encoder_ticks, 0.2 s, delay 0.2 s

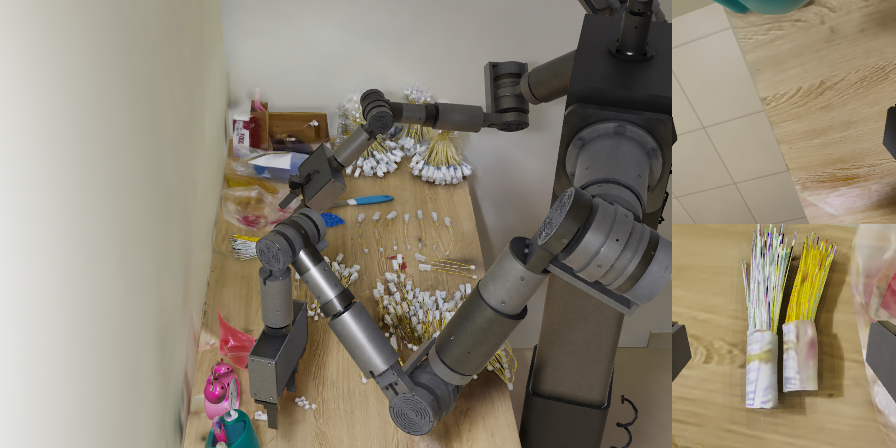R joints 139 -71 -129 -68 40 57 1, 659 -210 96, 63 29 -72, 42 -91 0, 67. L joints -115 -86 105 -110 -13 134 -20, 447 430 186, -2 2 -100, -1 -100 -2, 80. Camera 37 1524 1361, 23 -78 -58, -96 -28 0
3632,1241,575,1280,2505,2692,2061,67,739,1067,3241,795,1904,3576,1818,80

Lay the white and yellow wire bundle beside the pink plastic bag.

3640,1216,563,1342,2504,2652,2046,66,739,1067,3241,795,1904,3576,1818,80
